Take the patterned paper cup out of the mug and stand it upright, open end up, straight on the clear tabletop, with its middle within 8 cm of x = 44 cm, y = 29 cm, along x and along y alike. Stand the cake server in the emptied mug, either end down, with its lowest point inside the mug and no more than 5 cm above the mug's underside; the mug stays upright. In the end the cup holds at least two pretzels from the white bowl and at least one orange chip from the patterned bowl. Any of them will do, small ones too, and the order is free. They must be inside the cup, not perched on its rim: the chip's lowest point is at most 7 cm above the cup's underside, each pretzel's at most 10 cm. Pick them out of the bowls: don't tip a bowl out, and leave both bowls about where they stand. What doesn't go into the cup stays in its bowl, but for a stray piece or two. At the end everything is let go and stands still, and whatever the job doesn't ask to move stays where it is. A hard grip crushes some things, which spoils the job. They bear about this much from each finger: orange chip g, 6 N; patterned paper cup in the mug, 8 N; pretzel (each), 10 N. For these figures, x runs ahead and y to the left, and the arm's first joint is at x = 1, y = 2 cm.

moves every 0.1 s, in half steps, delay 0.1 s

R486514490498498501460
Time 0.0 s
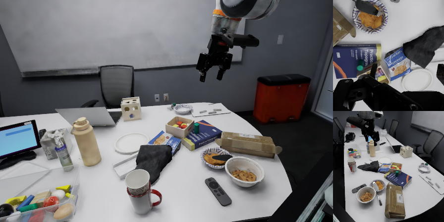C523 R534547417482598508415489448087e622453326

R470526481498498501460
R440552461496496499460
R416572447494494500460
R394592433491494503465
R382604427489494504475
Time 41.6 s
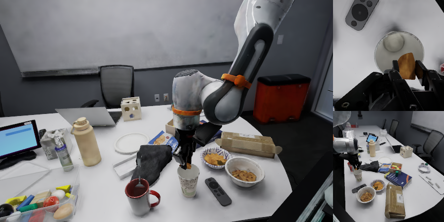C523 R506615381498600499439498421031e588468370

R505502502502506495500
R503502501501504496500
hold
hold
hold
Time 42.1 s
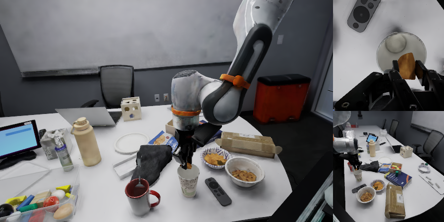C523 R506615381500600500437500422031e587468370

hold
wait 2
R506518500
R510536499
R510550499
R504556499
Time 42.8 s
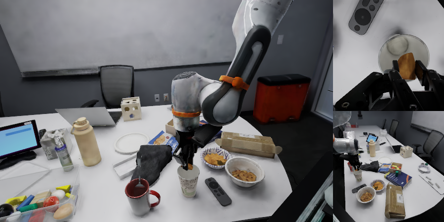C523 R509620381503600499436501423030e585470371

R496556499502498506500
R490554501502498506500
R488550502502498506500
R487546500502498506500
R487532500503498508500
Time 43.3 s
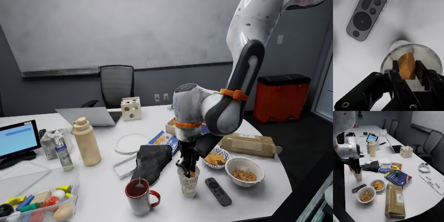C523 R509628381503600499436502423030e581474374

R487520500501498508500
R489506499501496508506
R490500501502496506506
R492498501502496506500
R494498500502496506500
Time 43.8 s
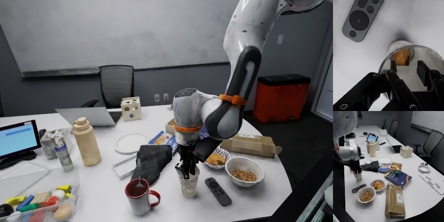C523 R509630381503600499435501424037e579476376

R494498500502496506500
R494498500502496506500
R494498500502496506500
R496498499
hold
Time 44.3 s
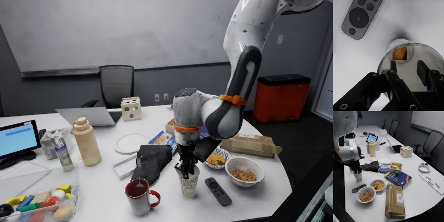C523 R508630381501600500437501423037e579476376

hold
R504502499
R506502498
R506502498
R504500499
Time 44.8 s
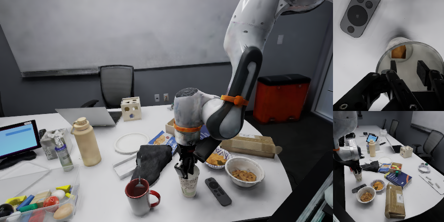C523 R508630381500600500437500423037e580476376

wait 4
R500478500
R500456500
R500428500
R506406500
R531402504502506493514
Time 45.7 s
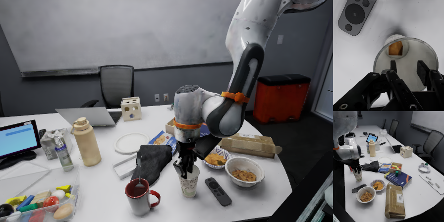C523 R505623381497600499436497424038e584472374

R556406508501514491514
R596438514501532489511
R627468519500544487500
R649492521500554487500
R650500518501560489500
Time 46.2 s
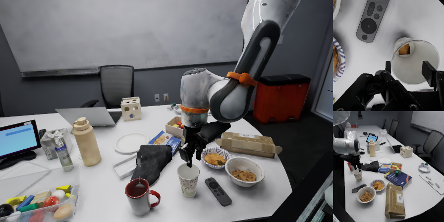C523 R519615385502600498422500437051e592465367

R646502517501564491500
R643502521501566491500
R637508523504560492500
R629516525504556492500
R617526521502546493500
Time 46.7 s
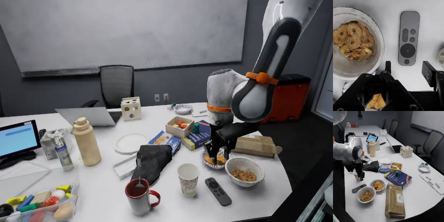C523 R545619389506600495404504471051e599461363

R606536518502538493500
R595544518501530496500
R586552515501524496500
R564550508499518496500
R547546503497514497500
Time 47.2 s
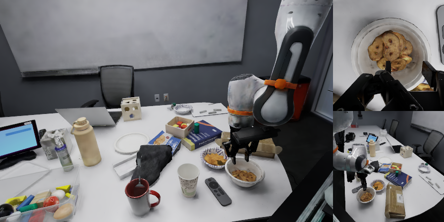C523 R565627392509599495401508491051e601461366

R522530501497508499500
R507518502
R497508503
R494502506
R494502506
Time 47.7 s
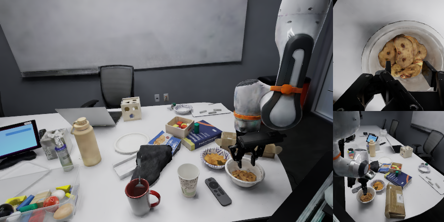C523 R568630392508599493400508494051e601464371

R496502508
R496502508
R498502505e489500498
Re490500497
hold
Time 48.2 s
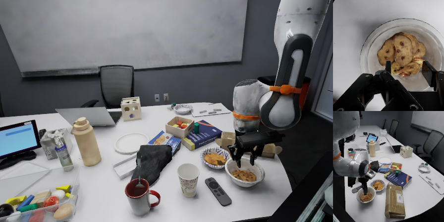C523 R568630393509599494401509494051e600464370

hold
hold
hold
hold
hold
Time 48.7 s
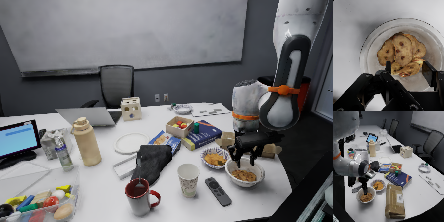C523 R568630393509599493401509495051e599464370

hold
hold
hold
hold
R500522494
R499546490
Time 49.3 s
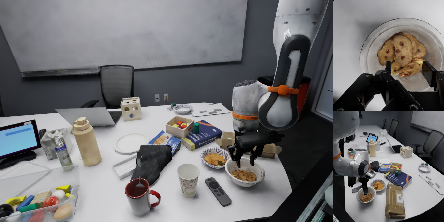C523 R568631393509599493401508494051e597465371

R499562485
R497570484
R496562489
R496552495
R496540499
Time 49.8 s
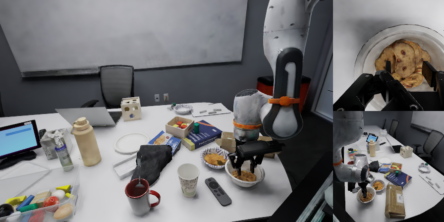C523 R568641390509599493401508494051e589472377

R496532501
R496528501
R496528501
R498520501
R497514499
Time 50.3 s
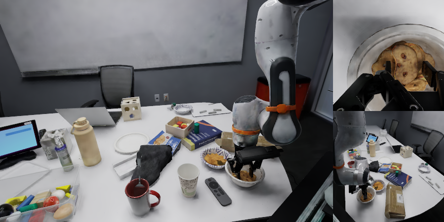C523 R568645390509599493401508494051e584476379

R497508499
R497504499
hold
hold
hold
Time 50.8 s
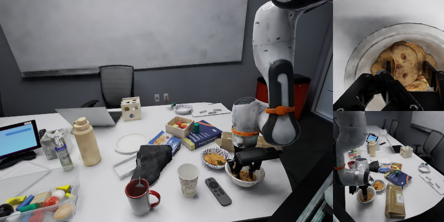C523 R568646391509599493401509494051e583477380

hold
hold
hold
hold
hold
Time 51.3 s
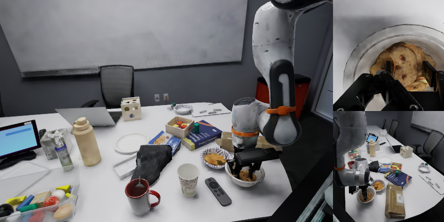C523 R567646390509599493401509494051e583477380

R502498499500498500489
R502498499500498500489
R502498499500498500492
R506500498
R506500498
